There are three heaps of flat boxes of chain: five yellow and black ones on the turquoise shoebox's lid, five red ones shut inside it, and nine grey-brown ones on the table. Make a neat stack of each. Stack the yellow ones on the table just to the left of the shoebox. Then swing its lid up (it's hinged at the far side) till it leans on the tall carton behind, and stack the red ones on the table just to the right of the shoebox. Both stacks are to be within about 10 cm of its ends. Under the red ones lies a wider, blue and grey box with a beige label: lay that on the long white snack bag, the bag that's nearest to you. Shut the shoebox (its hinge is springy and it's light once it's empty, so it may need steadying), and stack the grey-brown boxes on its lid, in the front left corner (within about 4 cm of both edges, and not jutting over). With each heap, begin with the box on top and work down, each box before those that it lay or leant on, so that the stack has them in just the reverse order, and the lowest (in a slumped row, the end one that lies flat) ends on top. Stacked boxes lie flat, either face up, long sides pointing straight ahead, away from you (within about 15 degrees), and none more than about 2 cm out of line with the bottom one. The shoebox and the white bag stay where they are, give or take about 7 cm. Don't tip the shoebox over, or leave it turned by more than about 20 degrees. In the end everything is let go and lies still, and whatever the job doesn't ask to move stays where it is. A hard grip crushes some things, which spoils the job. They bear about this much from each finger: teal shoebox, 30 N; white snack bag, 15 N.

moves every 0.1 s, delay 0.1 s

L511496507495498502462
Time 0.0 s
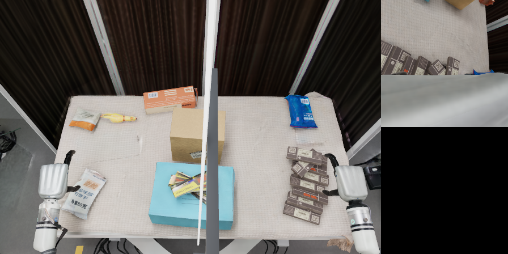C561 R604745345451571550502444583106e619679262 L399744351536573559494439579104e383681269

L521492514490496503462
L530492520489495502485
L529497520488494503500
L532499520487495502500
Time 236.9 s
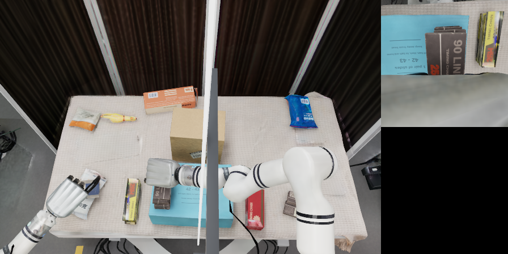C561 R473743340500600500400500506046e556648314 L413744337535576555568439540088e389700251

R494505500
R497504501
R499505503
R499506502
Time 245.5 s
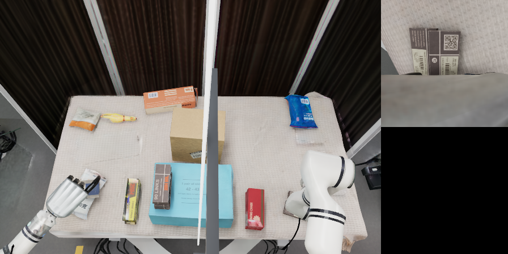C561 R600782339491596475531527591067e573666317 L413744337535576555568439540088e389700251

R498522492
R498521493
R498513497500500500460
R499505498499500500460
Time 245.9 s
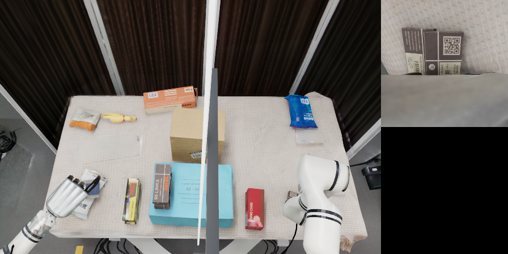C561 R599790337490596475531527591059e573673317 L413744337535576555568439540088e389700251

R500500501500500500480
R500500500500500500486
R500500500500500500486
R500500500500500500486
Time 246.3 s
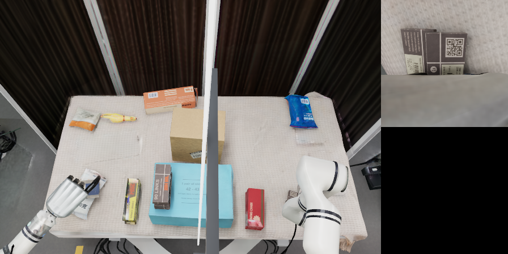C561 R599791337490596474531527591047e574671317 L413744337535576555568439540088e389700251

R500482500
R500464500
R501449504500496500490
R501444503500492500490
R496441504500490500490
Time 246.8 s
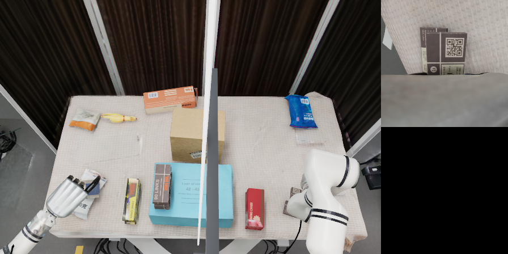C561 R599774337491596473525529592047e574656313 L413744337535576555568439540088e389700251

R491440505499489501490
R483447507499489502490
R479454508500491501490
R475465508500492501490
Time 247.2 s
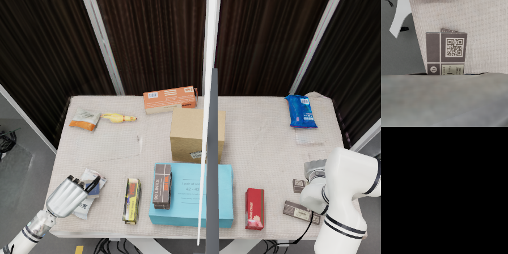C561 R593753339495595470511531594047e574635302 L413744337535576555568439540088e389700251

R474471509500493501490
R472476508499493501490
R470479509499493501490
R468483510500493501490
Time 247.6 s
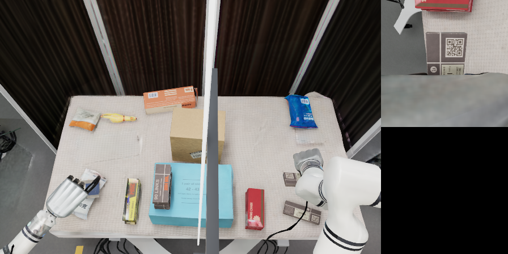C561 R584744341497595468502532595047e568626295 L413744337535576555568439540088e389700251

R466486511500492501490
R471490509499493501490
R471493509499494501490
R469495510499493500490
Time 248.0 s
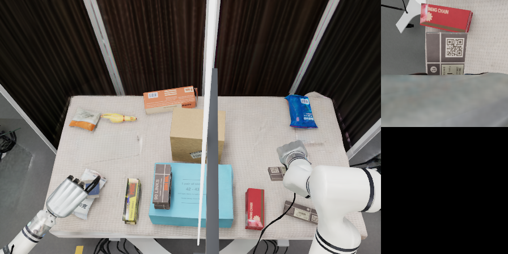C561 R572739345498594467493533594047e560623292 L413744337535576555568439540088e389700251

R465495510499492500490
R465496510500492500490
R465498510500493501490
R464500509499493501490
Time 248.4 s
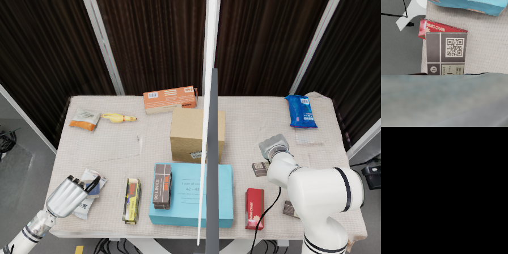C561 R557738350501594466482533593047e549623292 L413744337535576555568439540088e389700251

R464500507499492500490
R463500506499492500490
R463500505499493501490
R463499503500491502490
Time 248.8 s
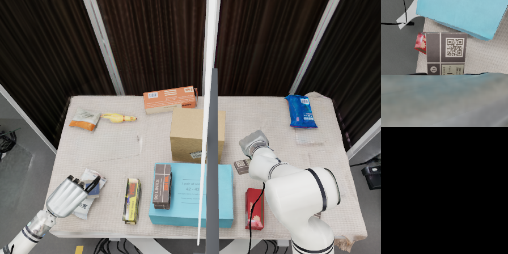C561 R542738353504594465473535590047e542624292 L413744337535576555568439540088e389700251

R462500501501488502490
R470500500501490501490
R471499500503487502490
R467499498504483504490
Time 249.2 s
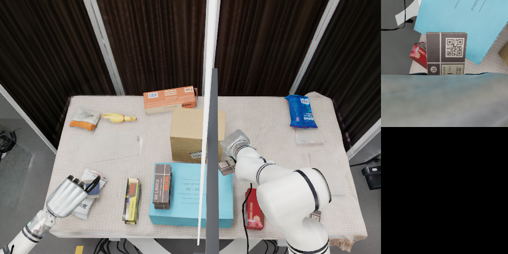C561 R529738353507594468458532585047e541625292 L413744337535576555568439540088e389700251

R477499498503489504490
R478499497503489503490
R471499496504485503490
R464499493504482504490
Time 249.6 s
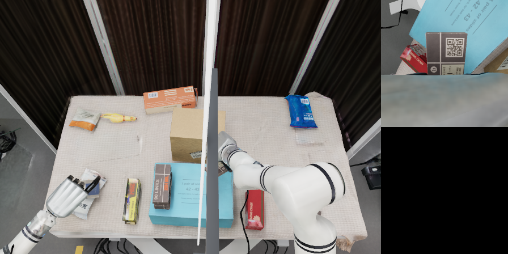C561 R518738351509596474440526576047e547625295 L413744337535576555568439540088e389700251

R465499492505483505490
R465499491505483505490
R465500491504482504490
R465500492504482504490
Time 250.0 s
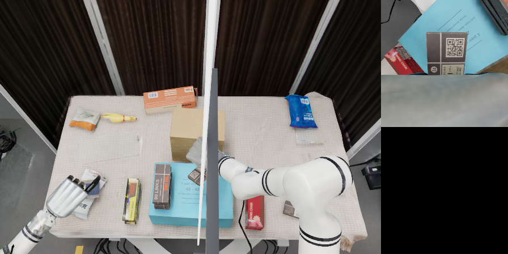C561 R506737348508598481424519562047e552628299 L413744337535576555568439540088e389700251

R465500492504482505490
R465500492505482505490
R466500492505482504490
R465500491504482504490
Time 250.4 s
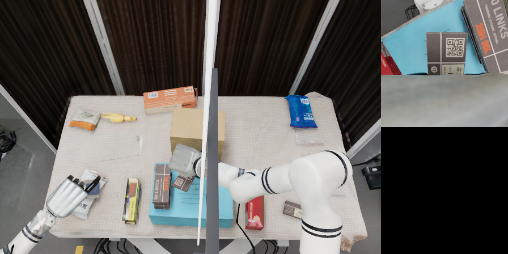C561 R490737345506599490408510538047e556635306 L413744337535576555568439540088e389700251

R465501491504482504490
R467502491504483504490
R472502492503486504490
R478501494502489503490
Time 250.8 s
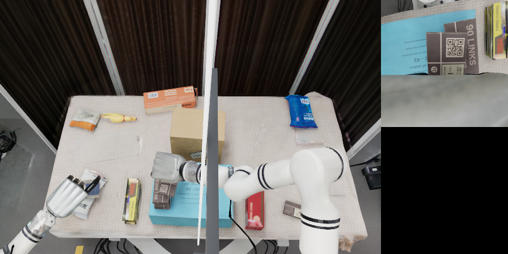C561 R477738341503600497401503516047e558643311 L413744337535576555568439540088e389700251

R484505496502491502490
R489509497502493502490
R492510498501494501490
R495506499500496501490
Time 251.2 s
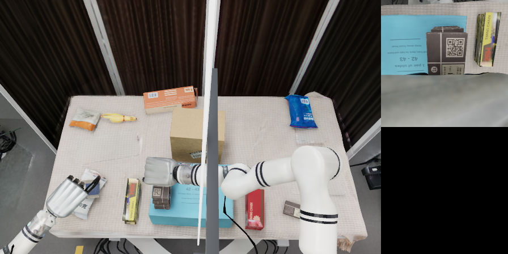C561 R472741340501600500400501505047e560650315 L413744337535576555568439540088e389700251

R497505500
R499507499
R499507499
R500507501
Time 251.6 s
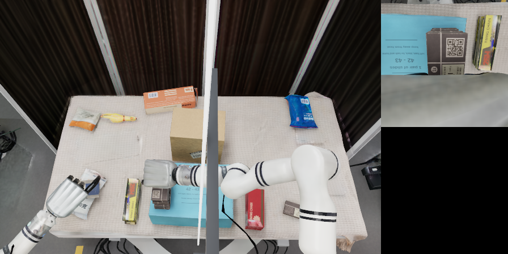C561 R471743340500600499400500504047e561654316 L413744337535576555568439540088e389700251

R500507501
R500505501
hold
hold
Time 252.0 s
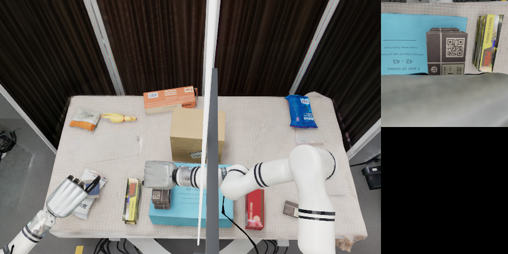C561 R471745340500600499400500504047e561655317 L413744337535576555568439540088e389700251

hold
hold
R500500500501500500524
R500500500501500500524
R500500499500500500515
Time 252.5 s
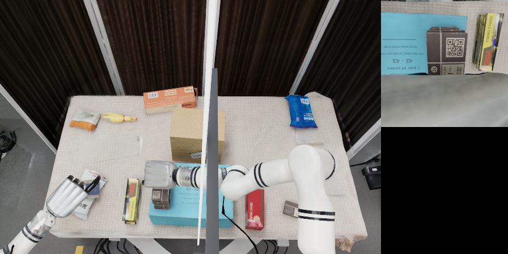C561 R471745340500600500400500504058e561655317 L413744337535576555568439540088e389700251

R499499500500500500505
R500500500
R500500500
hold
R502486500500501501510
R504472500500501501510
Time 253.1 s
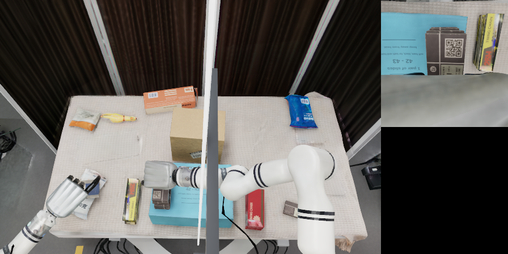C561 R472744340500600499400500504063e563654316 L413744337535576555568439540088e389700251

R517477501501502503507
R530491500501502505500
R539501500500503506500
R538499502500504507500
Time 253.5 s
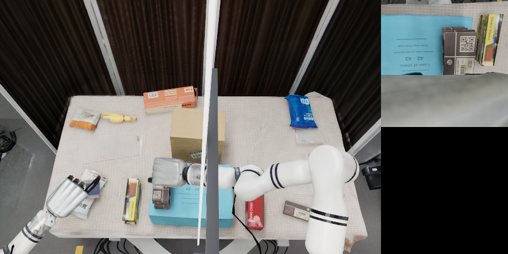C561 R481738340494600501400494506066e574653312 L413744337535576555568439540088e389700251

R537499501500504506500
R537499501501504506500
R538499501501503506500
R538500501501503506500
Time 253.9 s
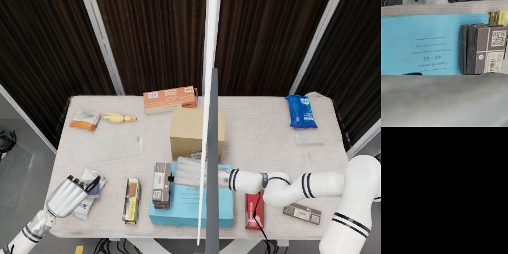C561 R495737339484599500402484511066e592659305 L413744337535576555568439540088e389700251

R539501502502503505500
R538500501502503505500
R539501502502503505500
R539501502501504505500
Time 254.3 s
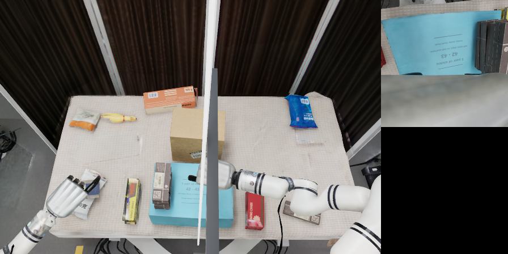C561 R510737339476597503404476515066e603661296 L413744337535576555568439540088e389700251

R539501501501504505500
R538500500501503505500
R538501499501503505500
R538501498501503506500
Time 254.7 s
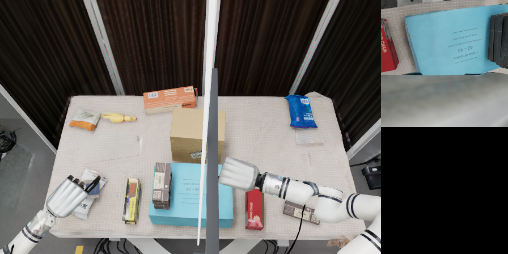C561 R525737339469595505407469519066e608660289 L413744337535576555568439540088e389700251

R538501497500508504500
R538501497498512502500
R537500496496515501500
R537500496496517500500
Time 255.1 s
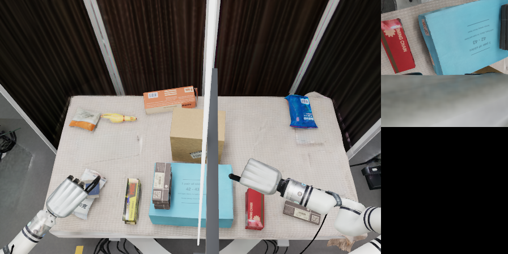C561 R538737337466594507411465530066e612659282 L413744337535576555568439540088e389700251

R537500494495518499500
R537501494494518499500
R538502494494519499500
R538503493495519499500
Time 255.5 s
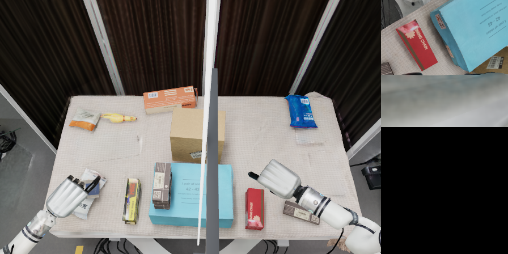C561 R554737335469595510423469556066e614654271 L413744337535576555568439540088e389700251

R537505492494518500500
R536505493494518500500
R536508494495518499500
R534510493495518499500
